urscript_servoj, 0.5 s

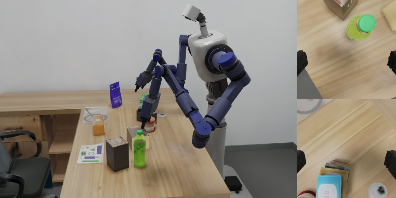R joints -69 99 76 -140 -36 119 25, 395 -326 224, 40 -31 -86, -61 -80 0, 81. L joints 20 55 -48 -118 -62 113 -36, 419 375 273, 21 -11 -97, -42 -91 1, 82. Camera 562 1773 913, -10 -93 -34, -99 11 0
servoj([-1.2066, 1.7260, 1.3298, -2.4471, -0.6223, 2.0842, 0.4330]) # right
rq_move(2) # right
servoj([0.3533, 0.9675, -0.8380, -2.0557, -1.0820, 1.9639, -0.6235]) # left
rq_move(1) # left

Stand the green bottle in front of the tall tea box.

rq_move(0) # right
servoj([0.3217, 0.8771, -0.9115, -2.0904, -1.1902, 1.9981, -0.6001]) # left
rq_move(0) # left
